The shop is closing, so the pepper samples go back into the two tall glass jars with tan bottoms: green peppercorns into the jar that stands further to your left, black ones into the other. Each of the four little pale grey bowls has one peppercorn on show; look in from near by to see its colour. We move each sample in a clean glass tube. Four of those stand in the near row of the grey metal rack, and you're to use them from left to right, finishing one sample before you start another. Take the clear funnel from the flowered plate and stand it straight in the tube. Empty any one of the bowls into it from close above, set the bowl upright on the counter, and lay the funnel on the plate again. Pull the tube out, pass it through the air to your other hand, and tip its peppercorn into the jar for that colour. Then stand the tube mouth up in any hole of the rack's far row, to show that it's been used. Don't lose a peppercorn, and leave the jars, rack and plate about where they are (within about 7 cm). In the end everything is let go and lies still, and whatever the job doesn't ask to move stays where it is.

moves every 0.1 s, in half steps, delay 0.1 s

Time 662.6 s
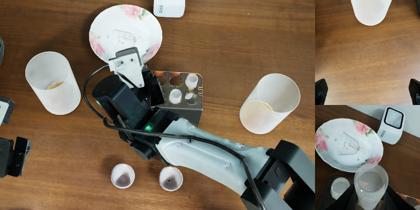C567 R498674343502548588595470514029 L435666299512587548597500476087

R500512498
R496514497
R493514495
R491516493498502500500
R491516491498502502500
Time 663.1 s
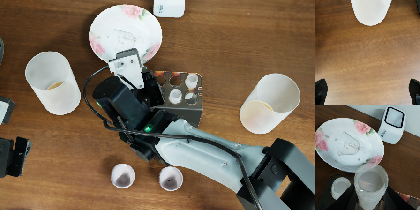C567 R498675344502547588595471513029 L435666299512587548597500476087

R489518491497500506500
R487518490495498511500
R491520489492496517500
R493522489491496521500
R499524490489494526500
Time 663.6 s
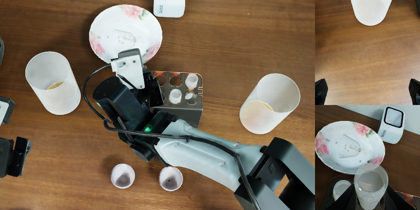C567 R497676344502546589597477510029 L435666299512587548597500476087

R503524490488492530500
R505526489489492526500
R503522492491492523500
R503530494490494517500
R501534494490494513500
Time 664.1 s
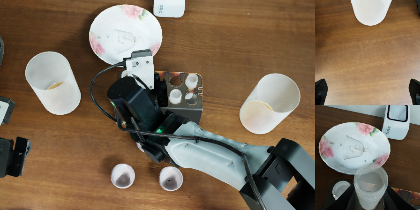C567 R499678345494547588599492511029 L435666299512587548597500476088

R497530494493494509500
R495530495495496505500
R494534497494496501500
R494530497494496501500
R494522497
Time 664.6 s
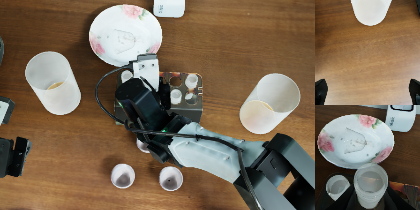C567 R500684345491549586599497512029 L435666299512587548597500476088

R494516497
R494518499
R494518499
R494518499
R494514499
